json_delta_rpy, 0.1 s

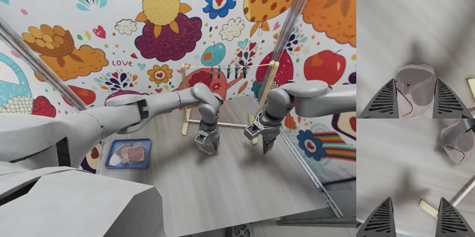R 432 -165 130, 3 -2 -100, 77 64 2, 118. L 418 62 55, 0 1 -100, 37 93 0, 99. Base. Head 15 55. Camera 51 41 818, 55 24 -80, 22 -97 -14

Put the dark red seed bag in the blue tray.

{"right": {"grip": 1.00}, "left": {"position": {"x": 0.6, "y": -1.4, "z": 0.7}, "rotation": {"roll": -0.3, "pitch": -0.1, "yaw": 0.1}, "grip": 0.77}}
